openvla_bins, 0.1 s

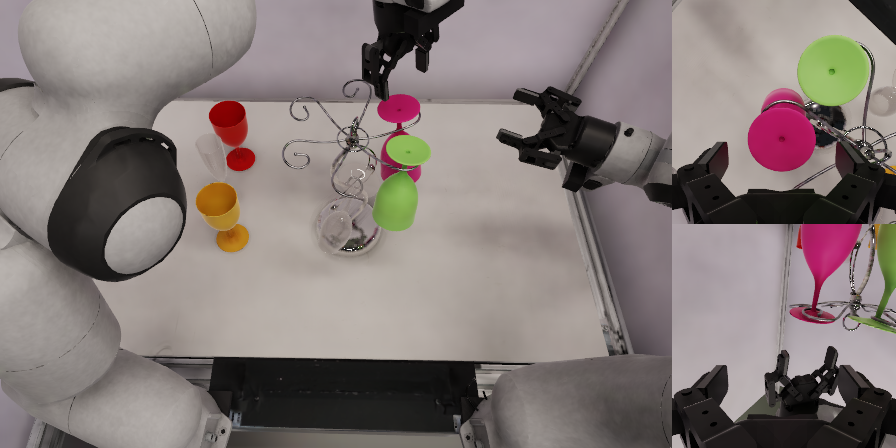R 292 -184 770, -90 -39 21, -44 82 -36, 85. L 109 -234 754, 15 58 80, -74 60 -30, 85. Camera 947, -1 -50 -87

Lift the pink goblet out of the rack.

128 128 128 128 128 128 255 128 129 130 128 128 128 254
